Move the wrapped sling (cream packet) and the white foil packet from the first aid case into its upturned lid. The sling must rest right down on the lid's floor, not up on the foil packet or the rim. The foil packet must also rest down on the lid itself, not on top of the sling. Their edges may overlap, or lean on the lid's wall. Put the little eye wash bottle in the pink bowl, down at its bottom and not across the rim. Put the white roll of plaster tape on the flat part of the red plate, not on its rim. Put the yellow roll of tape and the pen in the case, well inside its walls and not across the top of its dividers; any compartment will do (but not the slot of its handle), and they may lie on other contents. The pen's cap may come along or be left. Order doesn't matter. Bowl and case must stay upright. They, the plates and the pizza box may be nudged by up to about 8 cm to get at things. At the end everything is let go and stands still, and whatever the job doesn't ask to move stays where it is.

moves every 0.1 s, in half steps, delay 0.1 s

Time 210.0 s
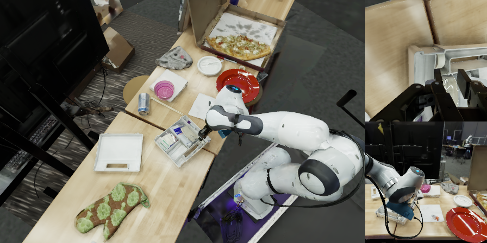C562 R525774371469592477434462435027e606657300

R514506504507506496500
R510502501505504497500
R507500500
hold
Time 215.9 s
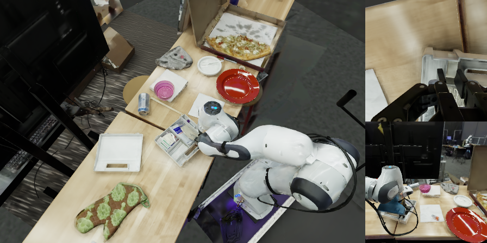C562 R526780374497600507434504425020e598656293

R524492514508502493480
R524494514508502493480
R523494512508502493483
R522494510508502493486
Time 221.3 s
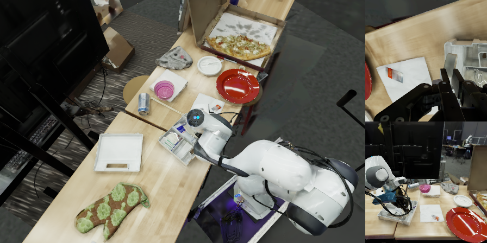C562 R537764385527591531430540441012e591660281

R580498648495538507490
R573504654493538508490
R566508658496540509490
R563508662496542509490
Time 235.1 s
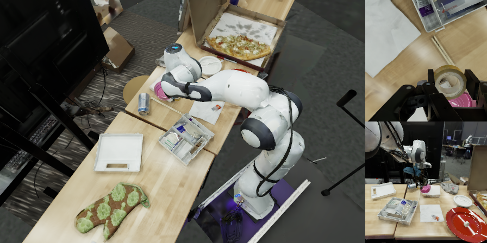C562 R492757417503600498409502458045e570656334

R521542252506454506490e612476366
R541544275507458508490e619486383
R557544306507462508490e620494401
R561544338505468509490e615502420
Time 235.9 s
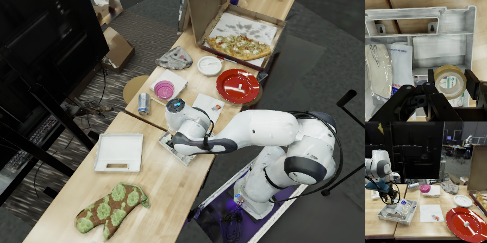C562 R497768359503600498432501427045e592653311

R520510486504496507490
R513508495504498507490
R510508497503500505490
R510506497503500505490
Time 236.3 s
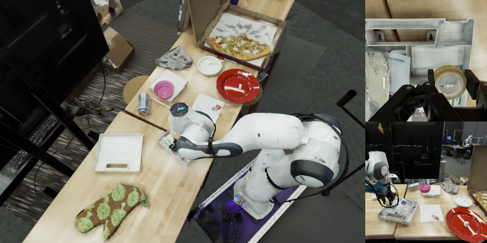C562 R498768358502600499433501426045e595653310

R510506497503500505490
R510504497
R507502496
R503500498
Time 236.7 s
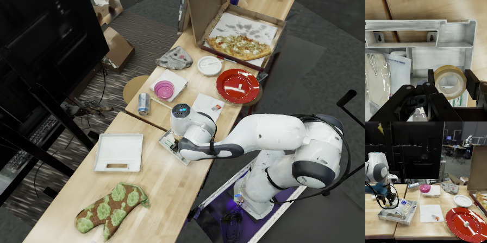C562 R499769358501600499433500426045e596653309

hold
hold
hold
hold
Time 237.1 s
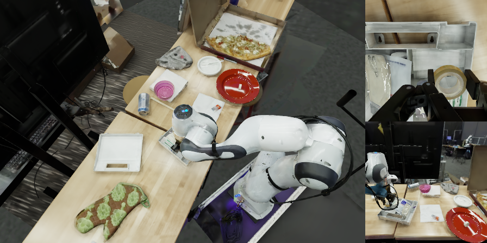C562 R500769357500600500433500426045e597654308

hold
R502520503
R507538505500496500490
R507552505
R507562505
R503562505
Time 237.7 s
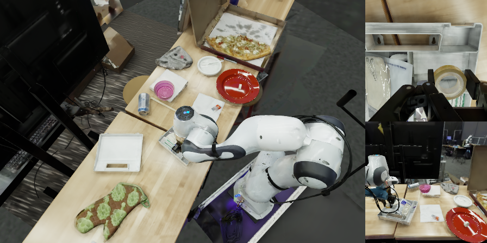C562 R501774358499600500434499425045e596653309

R500560504
R499544505499500498514
R499528505501500497512
R499514505501500497512
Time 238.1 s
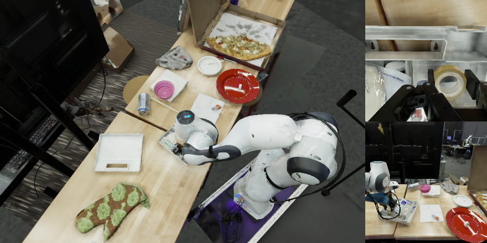C562 R501781358499600500434499425051e592653311

R499506505501500497505
R499504505
R499504505
R499504505
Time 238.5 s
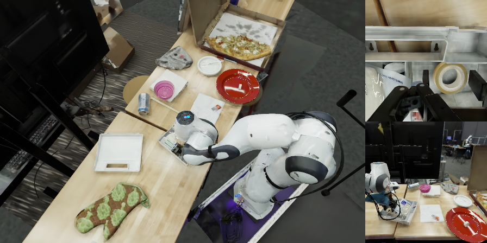C562 R501781358499600500434499425056e591653312

R499504505
R497502506
R497500506
R497498506
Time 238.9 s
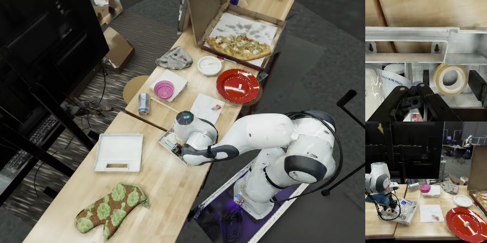C562 R501782358500600500434499425056e591653312

R498498504
hold
hold
hold
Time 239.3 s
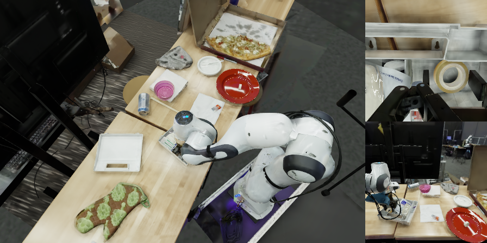C562 R501782358500600500434500425056e590653313

hold
hold
hold
hold
R502470499
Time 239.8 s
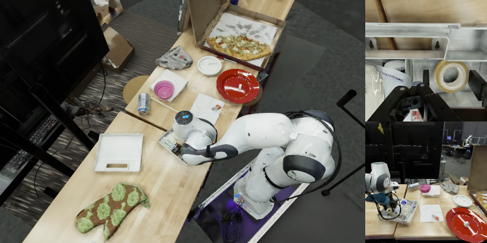C562 R501782358500600500434500425056e590653312

R503442501
R506422503508500491469
R510412506519500485469
R515434510534500471472
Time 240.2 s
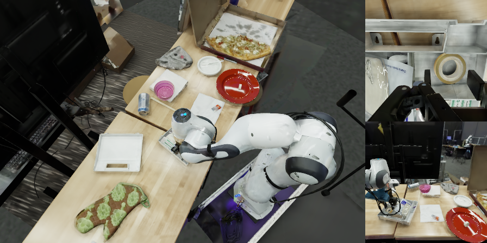C562 R500774360504600504434505425042e591653310

R516460512544500461483
R516482516550500455493
R513494518551502452500
R508500521551502452500
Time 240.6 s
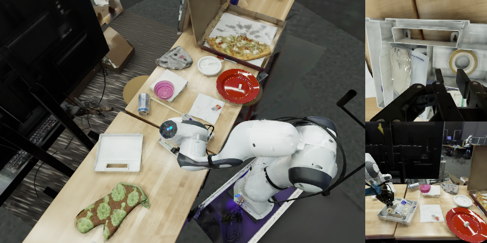C562 R503769362521594527438534429025e590653307

R504504523550502450500
R500506521544502456500
R496506516537504460500
R499518514527504471500
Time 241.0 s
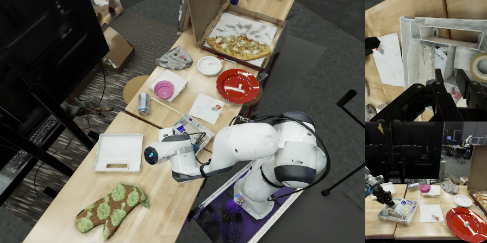C562 R505768365541576551450565443025e578653311

R502528515518504478500
R503526510508504486500
R505516504504502491500
R503504501500502493500
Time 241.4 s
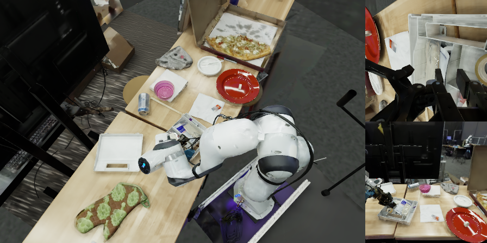C562 R505771367549566558456576451025e568654317

R503498498
R502496496
R504496495
R504500495
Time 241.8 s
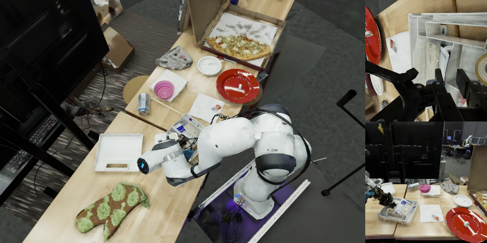C562 R505771368550564558457577452025e566655318

R502500496
R502502496
hold
hold
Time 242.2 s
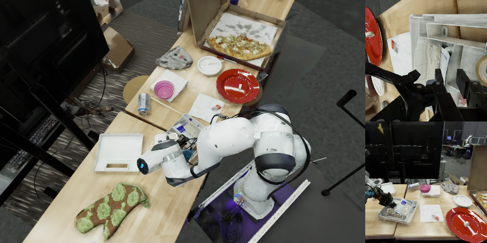C562 R505772367551564558458577452025e566655318

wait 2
R507500505
R515500514
R522500522
R529500530
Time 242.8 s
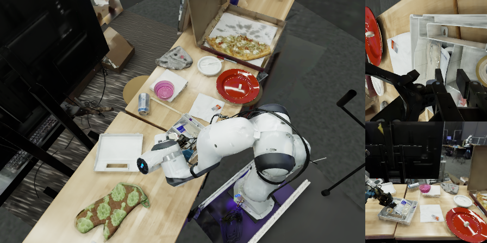C562 R506772368551564558458577452025e566655319

R532500532
R536500535
R528498528
R519498521501494506500
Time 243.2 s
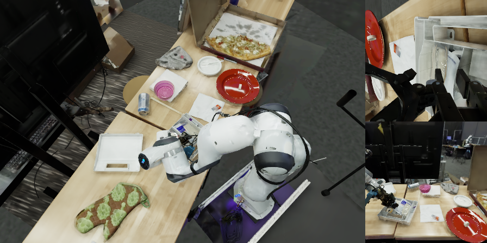C562 R509772371554563556458577452025e566655319

R504506507501494506475
R495514496501494506475
R496514498503494505478
R496512498503494505489
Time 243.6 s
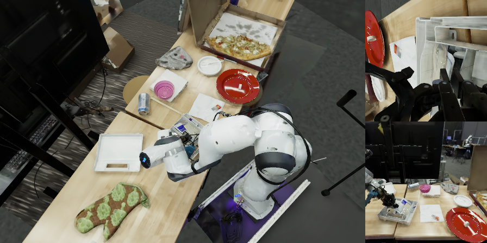C562 R509772371553564556458577452008e567655319

R498512501503496505500
R499512503503496505500
R499512503503496505500
R499512503503496505500
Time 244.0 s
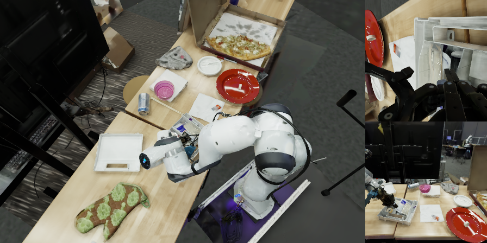C562 R509772371553564556458577452002e567655319

R499510503503496505499
R501508502
R501504502
hold
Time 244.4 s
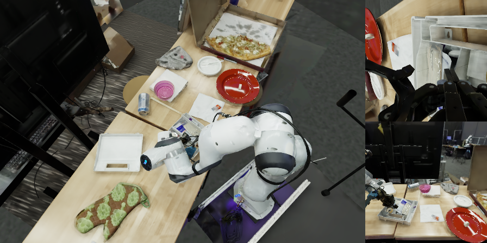C562 R509774371551564557458577452002e567655319

hold
hold
hold
hold
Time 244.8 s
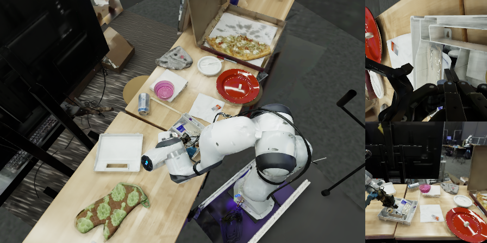C562 R509774371550564558457577452002e567655318

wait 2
R499490498505500493499
R498482497511500487499
R496472493519500480499
R492466491525502476499
R483450491526504478499
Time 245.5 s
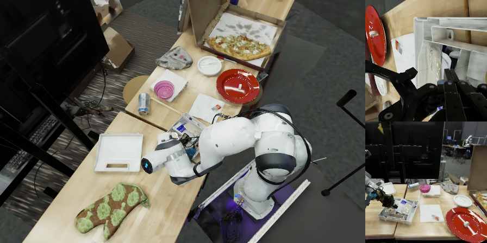C562 R510772371552560561462580454001e566655318

R477436492526506481499
R464424493522504485499
R454416492517502490499
R421434483510492494499
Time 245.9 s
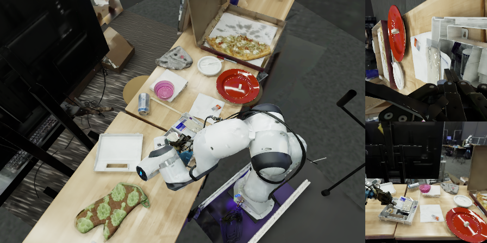C562 R507763370556548568470588463001e562656319

R391454475506482494499
R368474467503474494499
R357488465503472494499
R355496464500472493499
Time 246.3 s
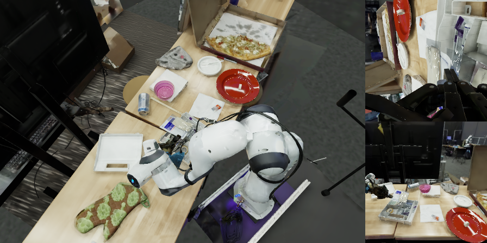C562 R493758367547547575474589462001e559657319

R354498467500474493499
R352498468499474494499
R352496468500474496499
R352498468500474496499
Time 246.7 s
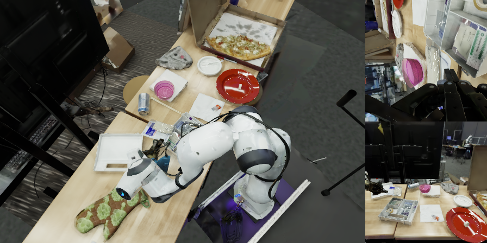C562 R470758362531546583483589457001e548662321

R353498465500472496499
R351502466498472497499
R351504466498472497499
R349508467497472499499
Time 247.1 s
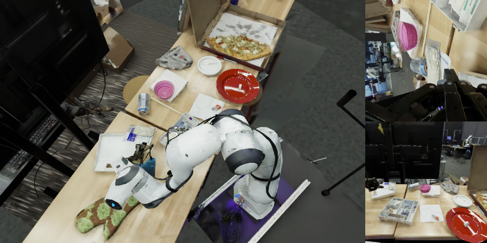C562 R452758357517546587491589455001e541666322

R349510470497472499499
R373530476497478499499
R396548484496484498499
R433568492496494498499
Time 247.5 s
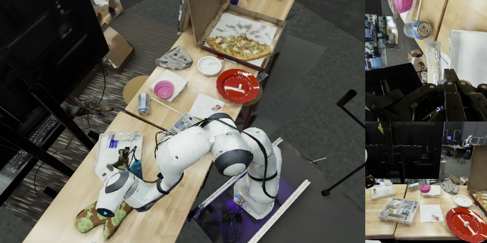C562 R433759352502546589498589454001e533672322

R458578499
R474558503
R481532504
R483510503500506504499
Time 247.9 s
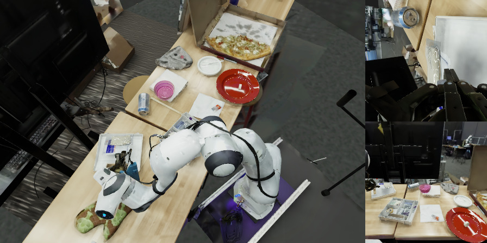C562 R428770351500548588503588452001e527677323

R485500502501506506499
R487498501501506506499
R489500502501506506499
R492502502502506503499
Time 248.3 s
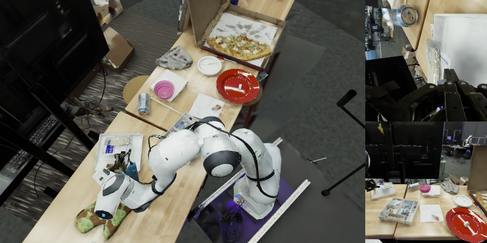C562 R426770351500548588502588452001e526679323

R495502503
hold
hold
R504498500
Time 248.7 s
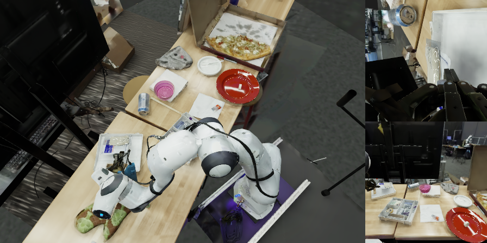C562 R425771352501548588500588452001e525680323

R504496500
R504496500
R503496501
hold
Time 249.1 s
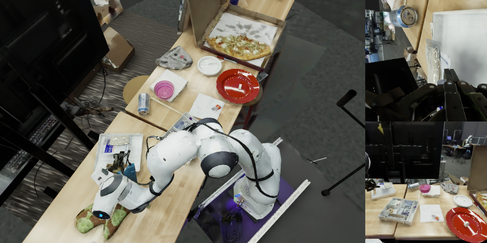C562 R426770352502547588500588453001e525680323

hold
R501504502488500500499
R501512502478500501499
R502518503463500500499
R502522503454500501499
R505508509449498499499
R506494510449498499499
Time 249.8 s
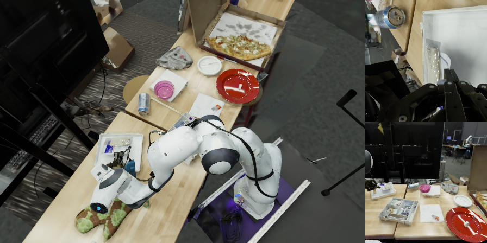C562 R425773352502558581497581442001e526679326

R509484511449496499499
R510480510449494499499
R511480507450494501499
R513484506452494500499
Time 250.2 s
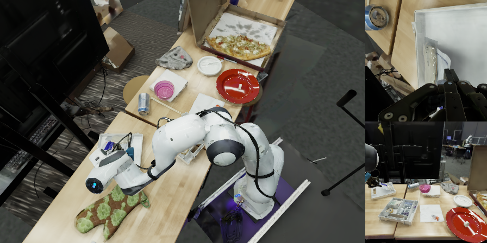C562 R424770356503578563496563422001e532675332

R514492488463494500499
R512498468477492500499
R508504447488492500499
R505508433497494499499
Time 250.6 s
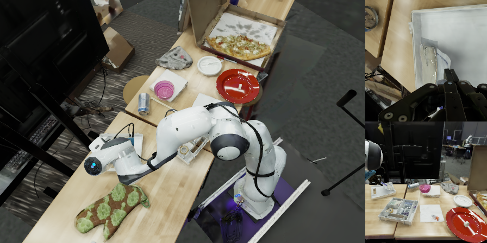C562 R424769356503585553496553416001e535673335

R507514440509494499499
R507520452521498500499
R508526470534500499499
R505532481541500499499
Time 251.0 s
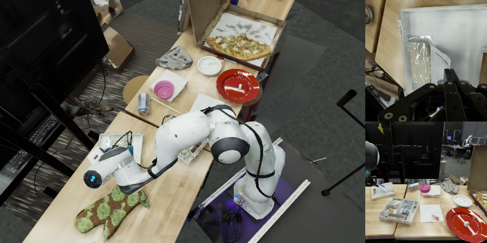C562 R424770348502581558499558419001e533673331

R502536487546500499499
R499536491547500501499
R498534492544502500499
R494530494539502500499
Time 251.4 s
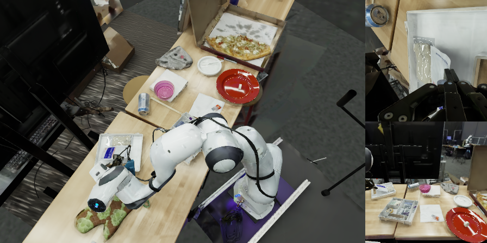C562 R425774345501562578500578438001e527678325

R492522498526502501514
R491514501514502501512
R493506504504502500509
R494500506
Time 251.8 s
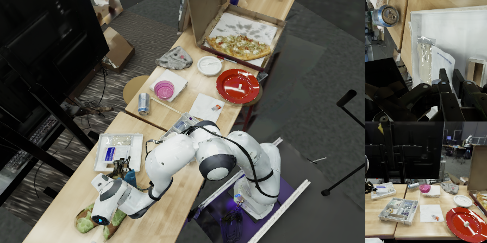C562 R425777344502553585500585447014e523682321

R496500505
R497502502
R498506501
R500506500
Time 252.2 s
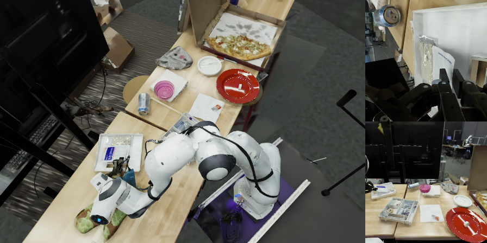C562 R424776345502553585499585447013e522683321

R499504498
hold
hold
hold
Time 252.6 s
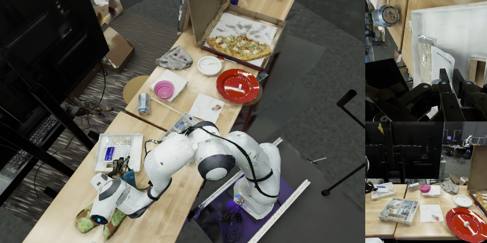C562 R424777345502553585499585447013e522683321

hold
hold
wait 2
R503488477496500500500
R506476455491500501500
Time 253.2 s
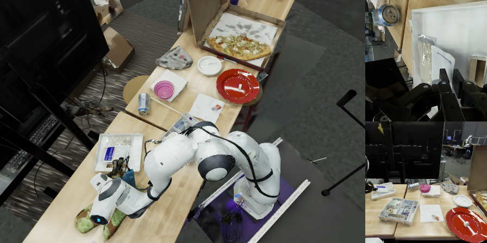C562 R424777344502553585499585447013e522683321

R519460441484504500521
R529444435478506501521
R563420461467516503517
R592404491457526506507
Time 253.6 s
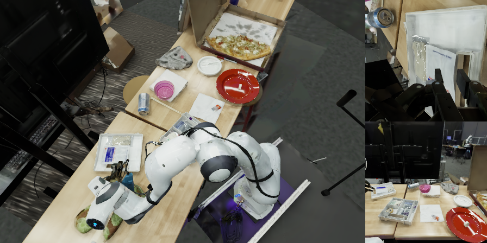C562 R425773336504560580498580440030e525680320

R626412534452538514500
R649428566450546522500
R661464592455554530500
R671492605463560535500
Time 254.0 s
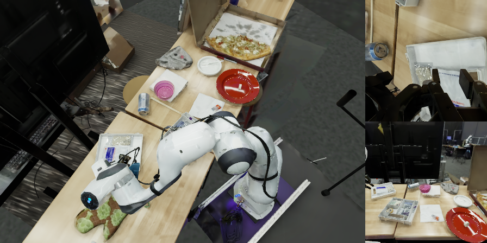C562 R439761339516578560479562425033e539668323

R674512605468562537500
R675520603471566538500
R671520596474566538500
R666516591475566540500
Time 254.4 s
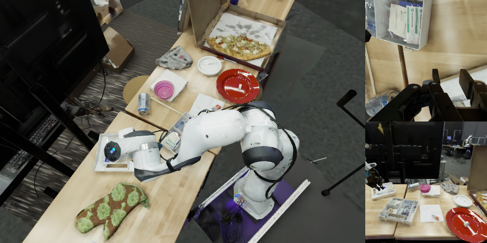C562 R462761358518592534443538427033e561657322

R660514590476564539500
R657512588475564537500
R651514586475562537500
R646514585476560535500
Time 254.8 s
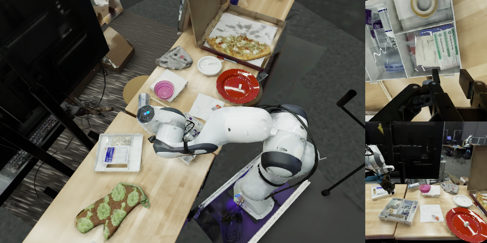C562 R483763373510599513417516447033e576653316

R638520580478558534500
R628524574479556531500
R595546549486542524500
R564568528493528516500
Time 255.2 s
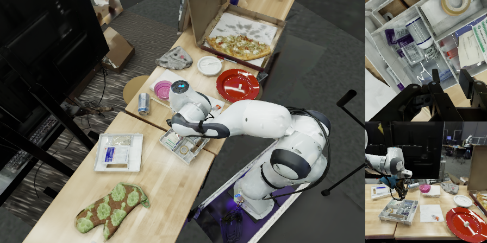C562 R501765386497600499404497471033e584652314

R535558505499516510500
R519542496500508504500
R512524497502506503500
R509512499502504503500
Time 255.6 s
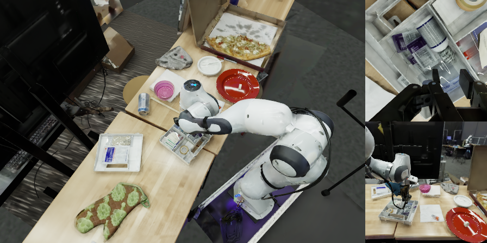C562 R504771387495600497403494476033e585652315

R510510501502504503500
R510510501
R512510500
R509506499
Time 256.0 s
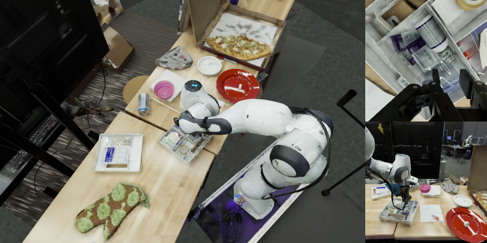C562 R504772387494600497403493477033e585652315

R506502499
R503496498
R501494497
R499494498
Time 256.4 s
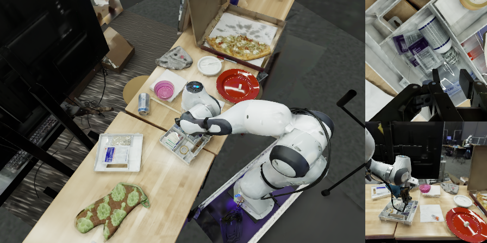C562 R505773387493600498403493478033e585652314

R500498500
R502500499
hold
hold
